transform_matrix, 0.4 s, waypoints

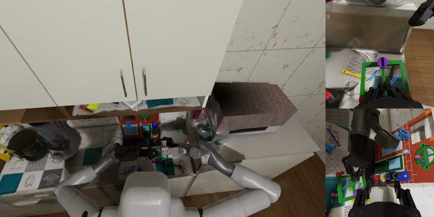R 402 -53 307, 46 70 -55, 75 3 66, 47. L 408 -27 167, 16 -91 -38, -97 -21 10, 7. Camera -78 -32 1231, 63 -2 -77, -1 -100 2
right matrix: -0.475 0.753 0.456 0.402 0.717 0.030 0.697 -0.053 0.511 0.658 -0.554 0.307; gripper: 0.047
left matrix: 0.169 -0.972 0.161 0.408 -0.356 -0.213 -0.910 -0.027 0.919 0.097 -0.382 0.167; gripper: 0.007

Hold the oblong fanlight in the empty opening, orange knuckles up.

right matrix: -0.476 0.749 0.461 0.402 0.719 0.029 0.694 -0.053 0.507 0.662 -0.552 0.308; gripper: 0.048
left matrix: -0.285 -0.949 0.133 0.404 -0.418 -0.002 -0.908 0.029 0.863 -0.314 -0.397 0.206; gripper: 0.000
